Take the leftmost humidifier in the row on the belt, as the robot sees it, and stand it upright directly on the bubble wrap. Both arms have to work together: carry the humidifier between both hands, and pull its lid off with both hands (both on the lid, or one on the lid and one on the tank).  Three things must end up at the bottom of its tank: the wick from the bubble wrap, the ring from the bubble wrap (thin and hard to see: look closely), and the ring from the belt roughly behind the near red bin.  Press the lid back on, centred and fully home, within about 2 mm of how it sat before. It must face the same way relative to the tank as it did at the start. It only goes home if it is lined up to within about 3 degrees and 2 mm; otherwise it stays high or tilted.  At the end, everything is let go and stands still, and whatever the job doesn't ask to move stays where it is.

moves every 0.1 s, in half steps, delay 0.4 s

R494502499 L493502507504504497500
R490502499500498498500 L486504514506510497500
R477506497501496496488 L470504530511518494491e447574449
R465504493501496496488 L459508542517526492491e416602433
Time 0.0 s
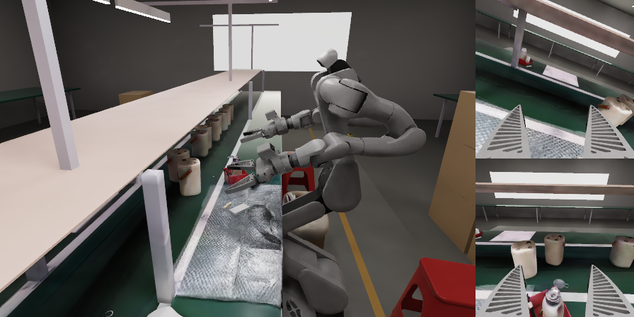C520 R501604615405529512510494599119e663572579 L486614496410539521504462592119e650573485

R448504491501494494481 L450510551519530489489
R438504492501494494488 L445508554521530491493
R434502493501492494480 L443506556523528491489e362592446
R432502491501492494487 L443510554522526487493e360570446
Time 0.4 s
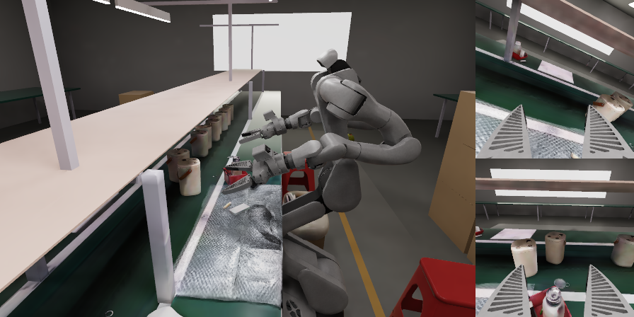C520 R498606614406532510509494599106e658579581 L482616500416542533512454588109e641583479

R455496494501494496493 L462508529511514492500
R458498492501494496487 L462508529513510492493
R452508490501492494487 L462520546520512485493
R458506492499494496494 L465512537515510488500e429510455
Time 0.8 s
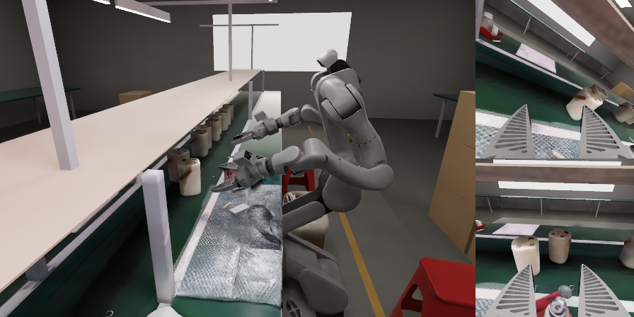C520 R488609613407537507504493600082e645594587 L475619511427542553522440577096e621600471

R458506492499494494488 L466518533514506486494e438504462
R454516488501492490488 L461524542520504481494
R460510491501492494494e429524540 L464518535514504486500
R458512492501492494489 L467518541516500484496e451506493
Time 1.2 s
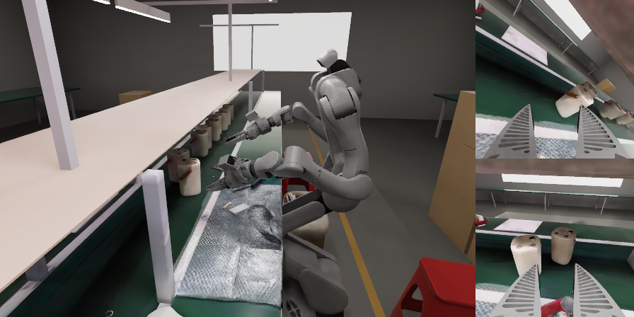C520 R479610612409541503500492600064e627606595 L467622519436541565522429567087e602607466

R455524496503492490489 L466526549519496477495e453504494
R463516495501492492494 L472522528514496484500
R465520497503492490490 L470520530514492484500
R460532499504490483490e425482635 L468528545517488476500e470502502
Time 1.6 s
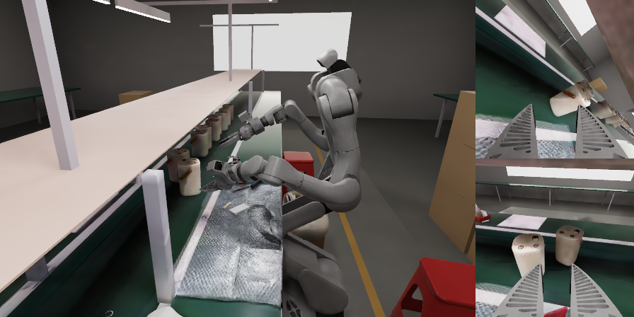C520 R472614610412547499494492600047e614611602 L461627528443540571515419557079e591609464

R456540506506490481487e418472636 L463530557520486471493e468502502
R453544510505488479493e415468616 L463538541518484471493
R452546517506488481490e420466592 L464534545518484471494
R456538516506490485494 L465530553520484471500
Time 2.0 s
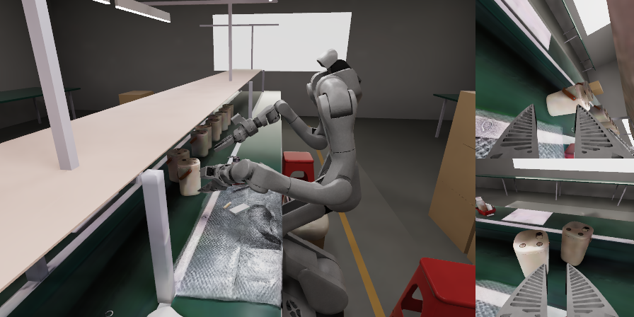C520 R465620606415552492487494599029e602611614 L456632537445541573499412548076e584610465

R466540503504488485491 L463528557521484473495e466508535
R469542498502486486494e447464556 L463528557521484473500e466504529
R470540502504488485494e450458559 L466532547518484471495
R471532508504492487500 L468526545519486473500
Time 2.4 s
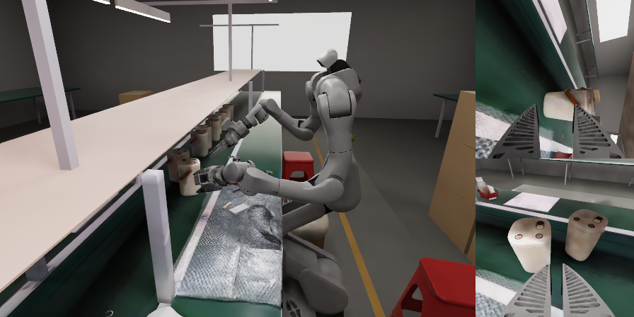C520 R458629606423563487478494597017e590607631 L450640544446544572478410538067e579611469

R473516512503494494500 L477514537514490482500
R480510505501496496500e476470533 L482510531512492486500
R485510508501498496500e482468535 L483512526510494486500e480498499
R485504512502498498500 L485512526509494489500e479496491
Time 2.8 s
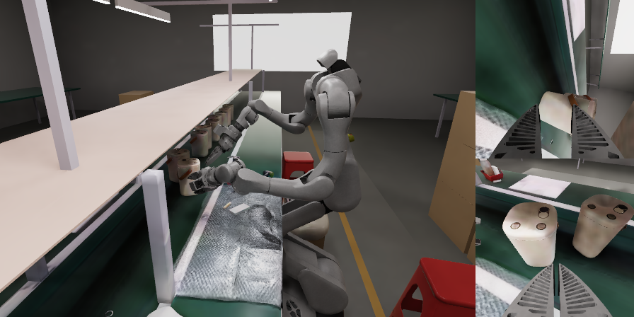C520 R453640604434572481468496595004e580600640 L443648556447545572455413522059e572612476

R487502508502498498500 L485512512505494491500
R490504501 L489510510505496493500
R492502503e494472529 L491504511505496493500
R496504501500498498496e497466535 L494502513505498495495
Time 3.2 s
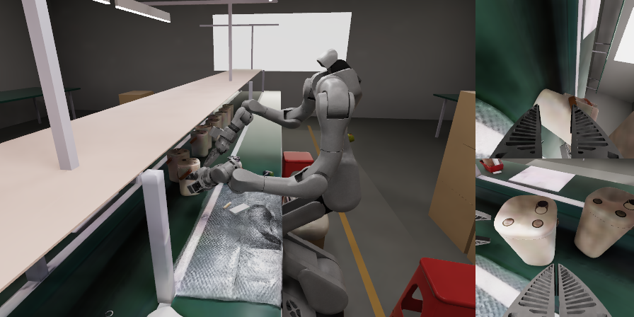C520 R451643604437575479465497594004e576595646 L440650562448545573447416513059e568612480

R488496518 L496502513503498495495e488496485
R491496509 L495502511503498495500e487496482
R496502501 L492506501501496496500
R496502499500498498500e493476519 L491504505503496495500
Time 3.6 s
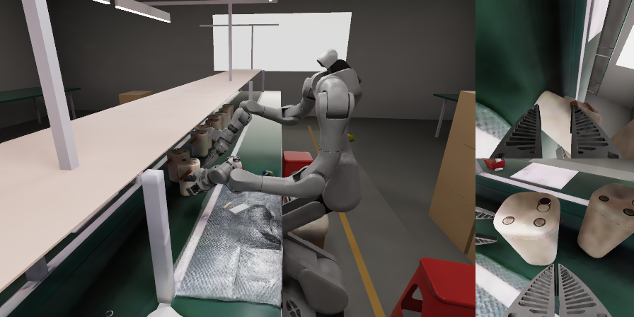C520 R451645603439576478464497593000e574593648 L438652563448545573443418510056e566612480

R494500501e493472523 L495502507
R488488514 L497498505e492496487
R493494507 L498498502e494496485
L497500494
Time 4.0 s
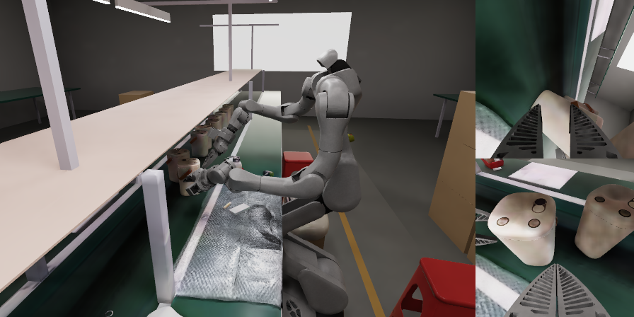C520 R451647602440577477462498593000e573590651 L438653565448545572440420508054e565611478

hold
hold
hold
hold
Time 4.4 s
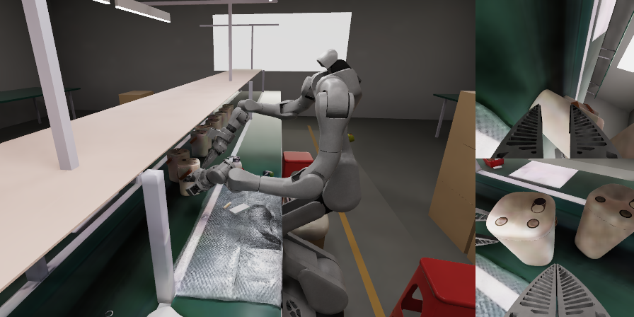C520 R450645604439576478463497593000e573587653 L437653565448545573440420507054e564611477

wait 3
R494512497 L489510508
R485526496 L478518517
R473538494 L464528529
R466546488 L454534534
R467538482 L463528537e449486509
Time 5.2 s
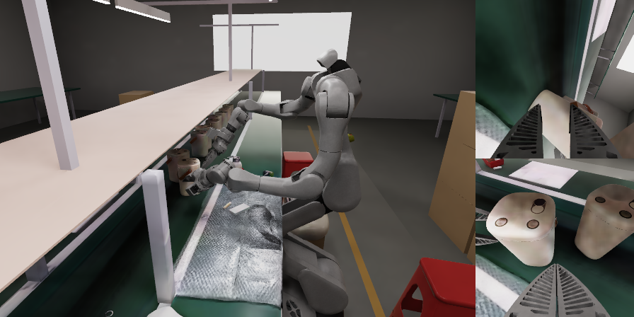C520 R449646604440577478463498593000e572588653 L437653566448545573440420506054e562611477

R469526478 L475520538
R477512477 L489512526
R483502476 L499506522
R487498482 L505502522
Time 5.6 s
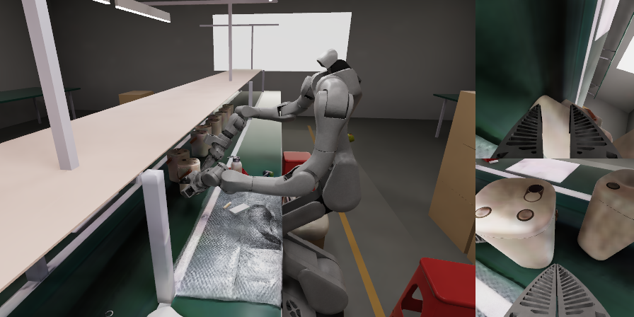C520 R445655602440577478463498593000e570590650 L430658571448545573440420506054e556609479

R493498481 L507502521
R497496478e494496503 L509498519
R501494480e497492506 L511496519
R500500500500500500500 L500500500500500500500
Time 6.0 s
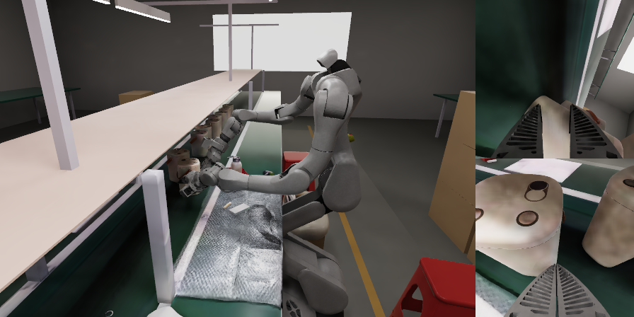C520 R441657599439576479464497593000e567591646 L428660576448545572440420506054e552608481

R500500500 L500500500
R499498494
R499498496
R499498496
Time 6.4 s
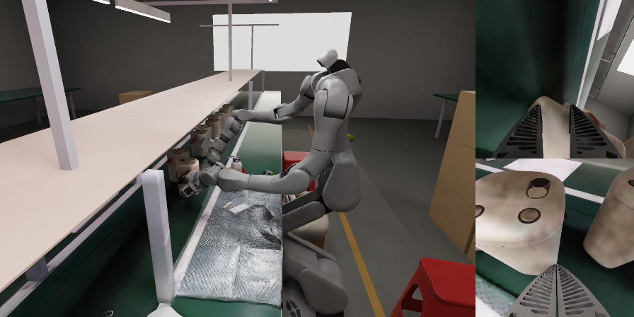C520 R441658599439577480464496593000e566591646 L428660575447546571439421506054e553608481

R499498494 L503500506
R497498490 L505500509500504502500
R496498488496498501500 L506500513
R496498486 L508500517500506502500
R496496486 L508498517500506500500
R498494486 L508496517
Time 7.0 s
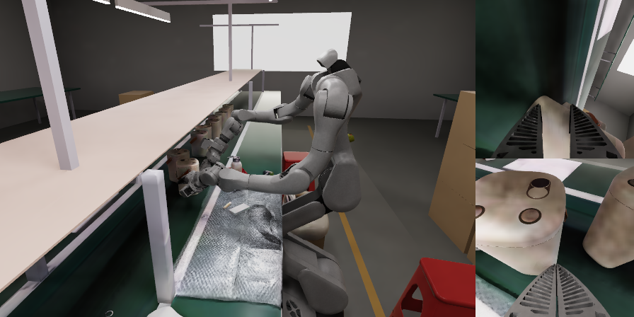C520 R441658598439577480464496593000e566591646 L427660575447546571440421506054e553608481

R498478486 L510480515
R498462488 L512464516
R496454486 L508458515
R496456486 L508462515
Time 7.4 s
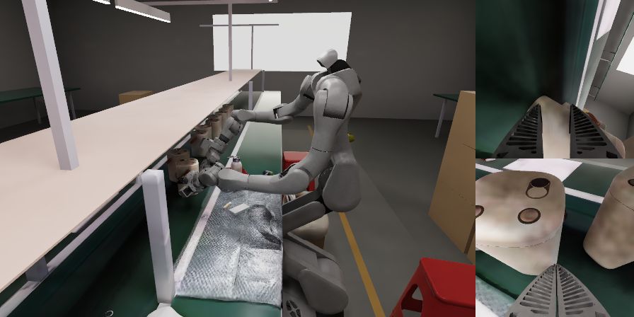C520 R440658598440577479464497593000e565591646 L427660575447546571440420506054e552608481

R498472484e495486511 L508478515
R496484486e497490510 L508490515
R496488486 L508496515
R496488484 L508494513
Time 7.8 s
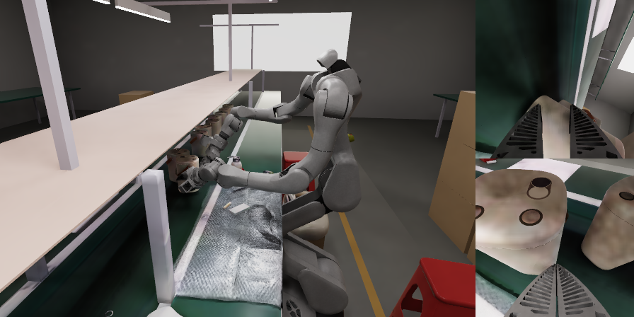C520 R441652598440577479464497593000e564590647 L427654575448546572440420507054e552608481

R496490484 L508496513
R496490484 L508496513
R496490484 L508496513
R496490484 L508496513
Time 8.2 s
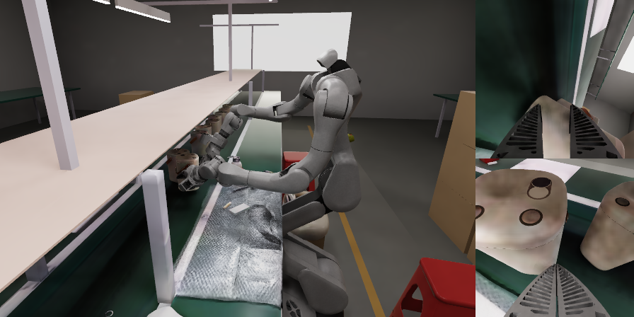C520 R441651598440577479464496593000e563588648 L427653575448546572440420507054e553609481

R496490484 L508496513
R496490484 L508496513
R496490484 L508496513
R496490484 L508496513
R496490484 L508496513
R499486480 L512492511
R500482474 L515488506
R511472462 L524478495
R522464451 L532470484
R534458439e505498505 L545466474
R543458434e507494509 L554464468e545506460
R548458439496496503500 L563466471e552504453
R555462444496494503500 L569470474502502502500
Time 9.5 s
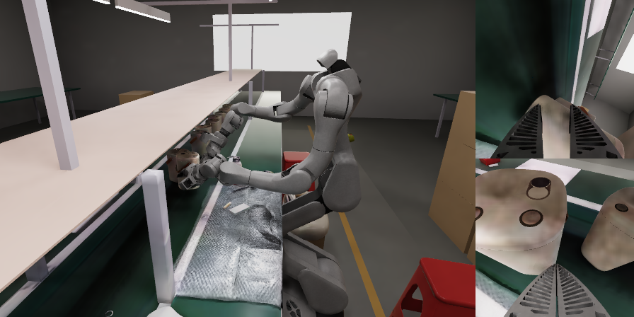C520 R442648596439577480464496593000e563589648 L429650573447545572440420507054e555609480

R544478456496496501500 L557486488
R547486461496496499500 L562494494e545498462
R559484460496494501500e526484529 L574492492502502498500e554494452
R554488464496494501500e524478531 L566496495
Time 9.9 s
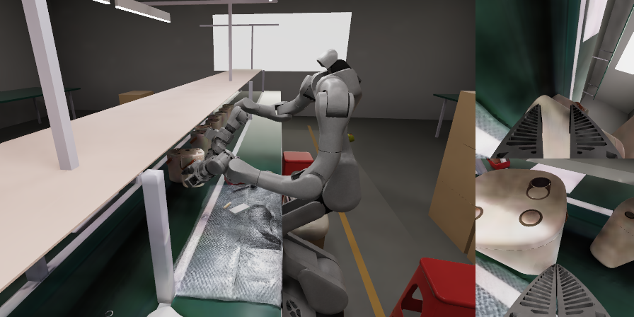C520 R452640587439576479463496593000e566588649 L439642563446545571441419506054e565610473

R555492470 L571500501502502498500
R561492472496496501500 L581500501502500498500
R557494472 L575502504e557484456
R559498474 L575504504502500498500e554478448
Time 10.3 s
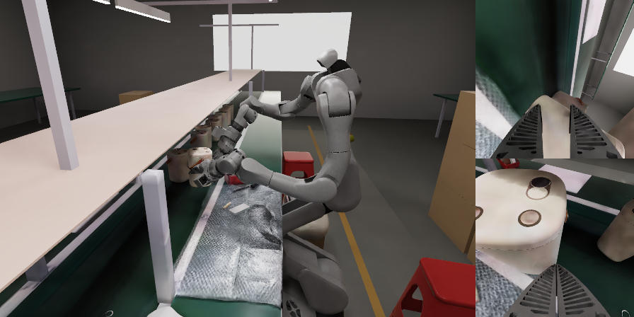C520 R460638582440577478461496592000e570587652 L447640559445545571441420505054e574610467

R569498471496496499500 L585506501
R563500473498494498500e532476526 L577508504
R563498471496494499500e534472526 L577506504502502498500
R567494471496496501500 L583502501502500500500e571470470
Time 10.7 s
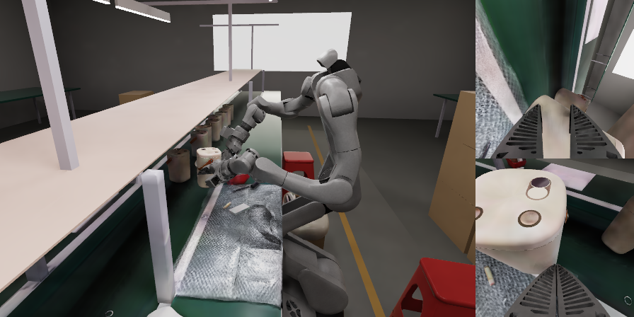C520 R472637579440576477460495591000e577584657 L459639556443545569441419503054e587608461

R561498472 L577506504e560468470
R565502473496496499500 L579510505
R569500474496494499500 L585508505502502498500
R559500474496494499500 L573508506
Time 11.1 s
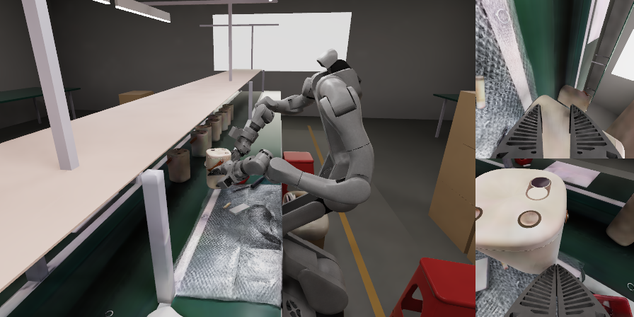C520 R484637577440576476457495590000e584580661 L472639553441544568441419501054e599604456

R560508480e545488506 L576514510502502498500
R564508481498496500500e557486504 L582514511
R562516478 L572516512
R558524484 L567522519
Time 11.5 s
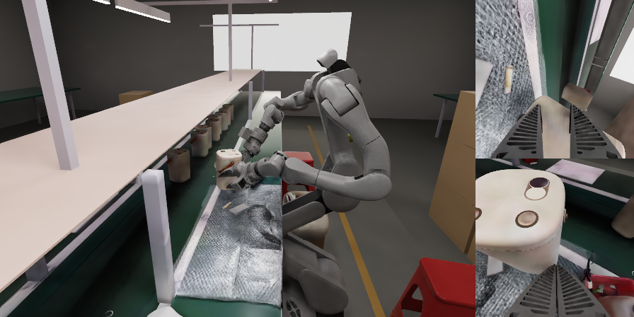C520 R496638575442577475455495589000e592576664 L484641551441545567440420500054e611597452

R550524493 L564524526
R551526491e564494493 L560526526502504498500
R545526490e568522479 L550526526
R543530490494498497500 L544526526
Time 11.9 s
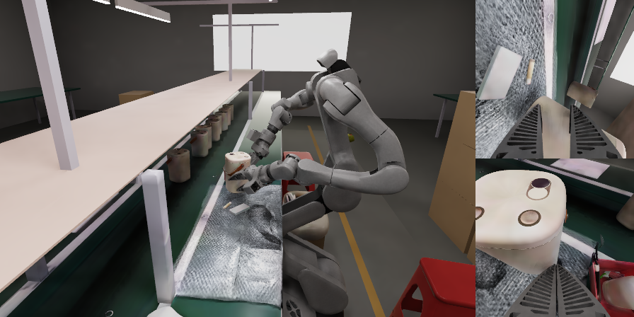C520 R504640574442577475454495589000e600573665 L493643550440544566440420499054e620592451

R539528491494498497500 L542526529502506498500
R535524489495498497500e555524474 L538520527502506498500
R523516489e550542467 L530516524502506498500
R513512488 L523514521
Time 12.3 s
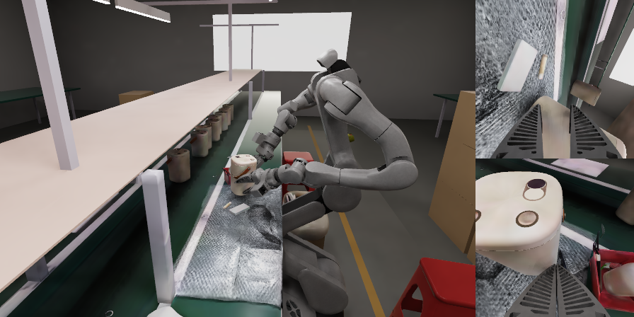C520 R511645576441576475454494589000e610571664 L501649551439544566441419499054e626588452

R508508487 L519512520
R506508487 L517510520
R504502487e520520483 L515506520
R500502488e520522481 L515504520
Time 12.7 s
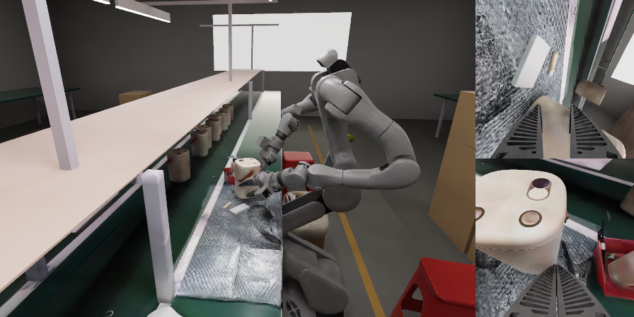C520 R515649576442577474453494588000e618573661 L504652552440545566440420499054e627587452

R502504488 L515506520
R502504488 L515508520
R500500488 L513502520
R502498488 L515500520
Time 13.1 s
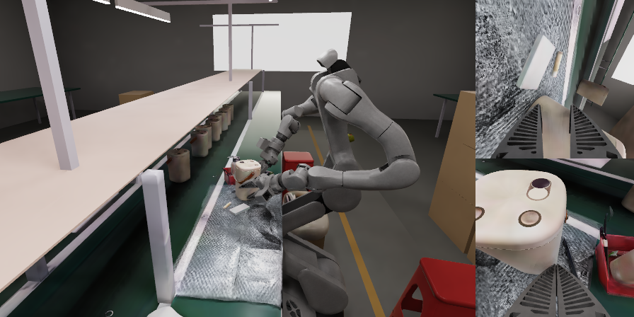C520 R516652576442577474453495588000e620575659 L504654552440545566440420500054e627587452

R502496488 L515500520
R502496488 L515500520
R502496488 L515498520
R502496488 L515498520
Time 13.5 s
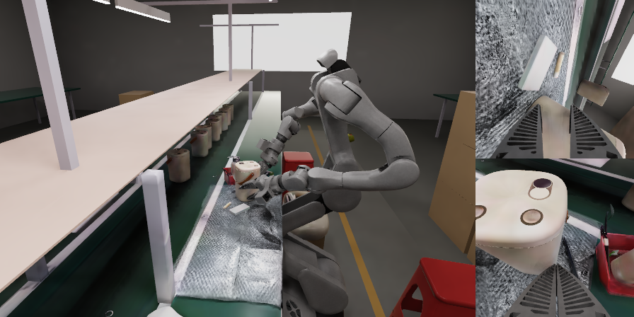C520 R516653576442577474454495588000e622576658 L504656552440545566440420499055e627587452

R502496488 L515500520
R502496488 L515500520
R502496488 L515498520
R502496488 L515498520
R502496488 L515498520
R502496488 L515498520
R502496488 L515500520
R510496499 L515500504
R515496510 L513498490
R528498516496500503514 L510494472502508500500
R543502518497502505509e582454483 L502490457500512502500
R555502503495502505521e591452473 L502478453496524503500
R554500495493502505514 L504466455493534505500
R545494492493502507523 L504460467489540510500
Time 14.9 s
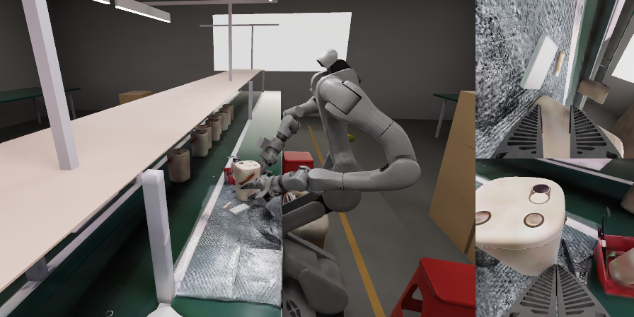C520 R515650579439575473453495588001e628571658 L505654550442544568440420500054e625585448

R543492492493504509516 L507462477487540512500
R539490491493504511525 L504464485485540512500
R539494491493504511518 L505466491485538512500
R535494489491504511530 L501466496484536512500
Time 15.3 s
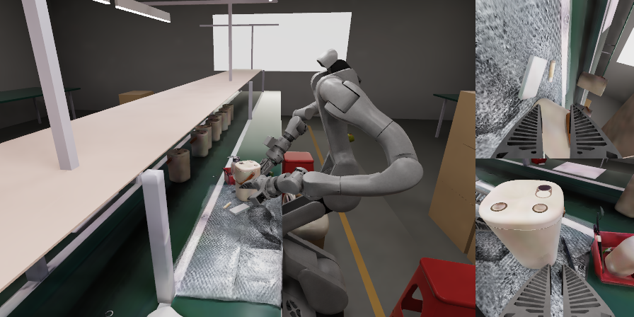C520 R523648579435570470455495589027e642562654 L506648541454545577444418514054e617579436

R530494486492504513522 L502468498484536512500
R522496481492504515540 L500468500484536514500
R509498479492504517540 L498468502482536515500
R497498478494502519535 L497470505482536515500
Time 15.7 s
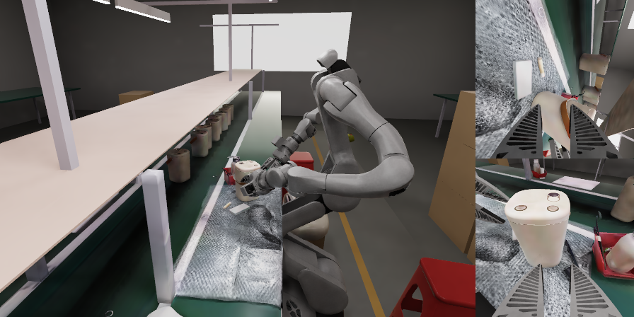C520 R528645577427561469457495590060e652554650 L507640539471549582457417535054e602573426

R487496480494502519517e513532474 L497472506482536515500
R484496486496502515507e512530472 L497474508482534515500
R485496490498504512500 L495472511480534517500
R491496493499502508500 L495474511480534517500
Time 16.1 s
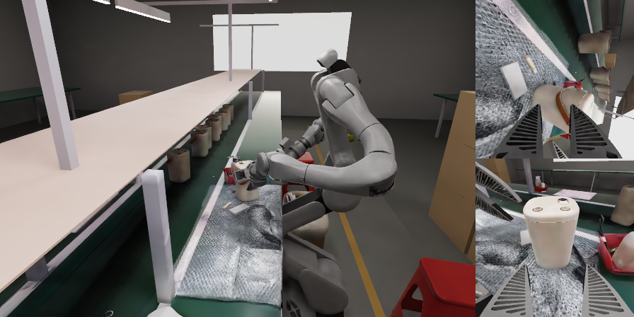C520 R532644571421551467460497591112e656552646 L508634540487557581475419553054e586567420

R492498501 L494472513480534517500
L490472514478534517500
L482468513478534519500e406474521
L472460516481534523500e409502528
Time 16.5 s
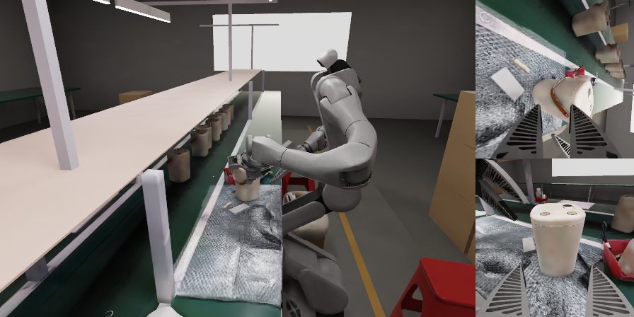C520 R531643569416543467462497592118e658557642 L510630543501566576496425565054e567557419

L470454528483534524500
L472454532485534522500
L481460535485534520500
L472462530483532523514e394408549
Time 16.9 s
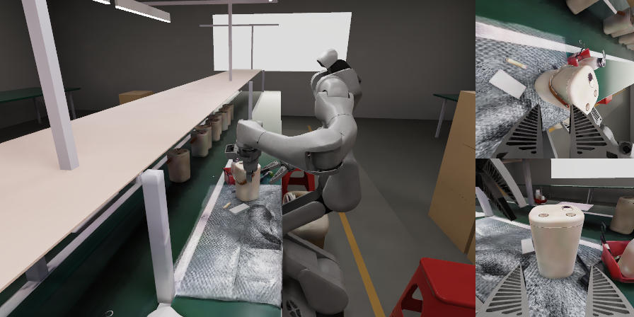C520 R530643569416543467462496592118e658557642 L513630544512575565514434574054e551550422

L468460531481532523514e395392559
L462460533481532525523e399388574
L461460538481534525517e407386587
L461462540481534525540
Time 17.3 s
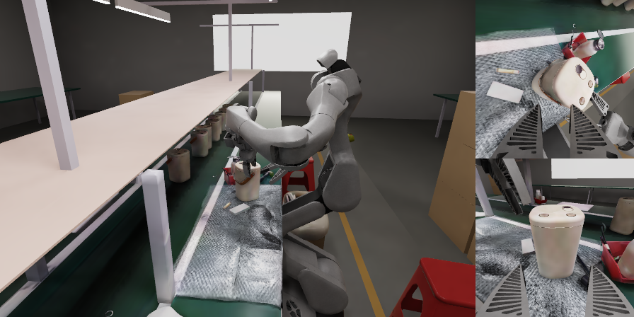C520 R530643569416543467462496592118e658557641 L515627549520585549539447575060e529546432

L473470540481534523539
L489480538480534519523
L493482537480534517506
L495488537480532515500
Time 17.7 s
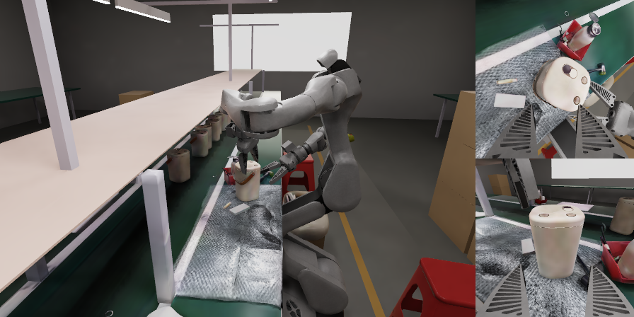C520 R530643569416543467462496592118e658557641 L513624553519592534558461571089e514530445

L496490533482530513500
L497494523487522510500e499442585
L498496518489518508500e508444574
L490494517489516510500
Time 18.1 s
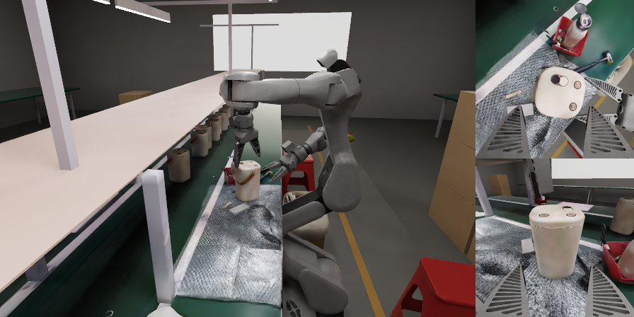C520 R530643569416543467462496592118e658557641 L511622560514598515578480559119e504513468

L492496517491514509500
L497500510493512505500
L499502508493510505500e521456552
L499502508493510505500e526448557
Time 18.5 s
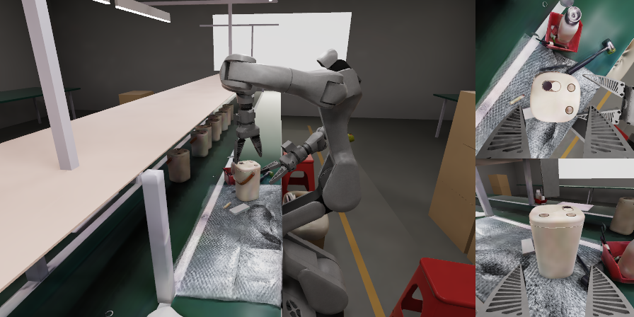C520 R530643569416543467462496592118e658557641 L511621564510599505586488549119e503504484

L488492516493510509500
L489496512495508507500
L496500503496506503500
Le512482515
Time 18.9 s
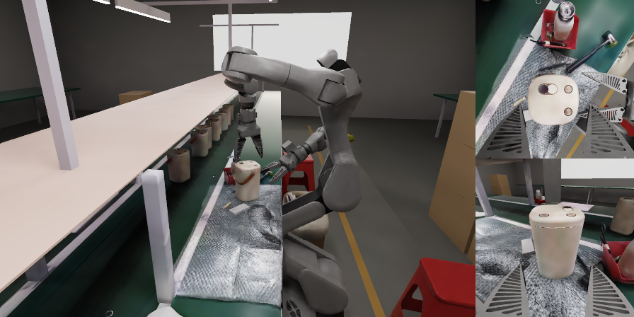C520 R530643569416543467462496592118e658557641 L512621566509600500590492543119e505499493

L496500501e512482511
L490498503
L490500503
L496500503
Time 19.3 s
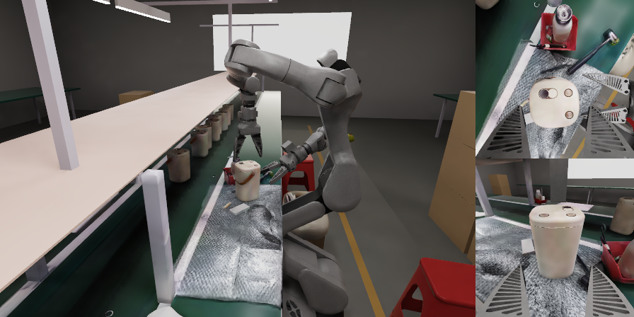C520 R530643569416543467462496592118e658557641 L512621567507600497592495540119e508495499

hold
hold
hold
hold
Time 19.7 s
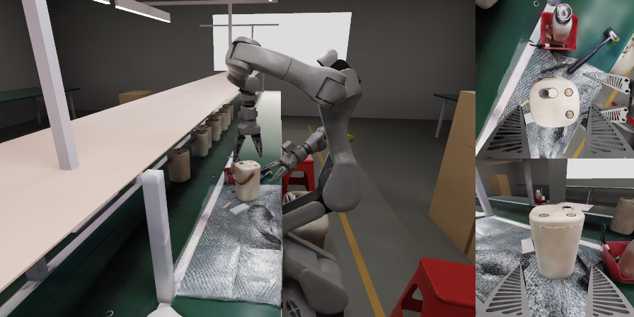C520 R530643569416543467462496592118e658557641 L511621567506600496592496540119e508494500

hold
hold
R490506497500496500500 L500510500500496500500
R477514493500490500500 L502518500500492500500
